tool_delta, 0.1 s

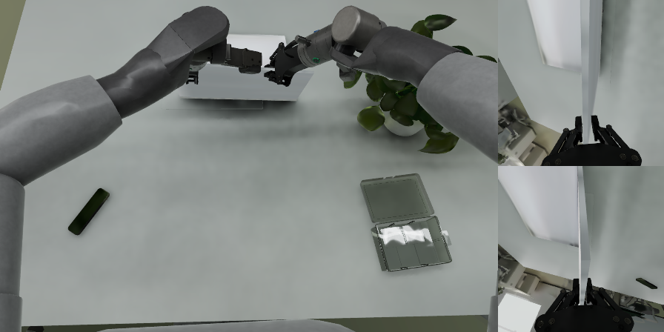R 59 637 476, -51 81 29, -2 32 -95, 9. L -118 629 481, -19 86 48, -1 49 -87, 15. Camera 858, 2 93 36, 100 -2 0

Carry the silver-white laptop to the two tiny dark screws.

R494506503498499500539 L498501502500500500533
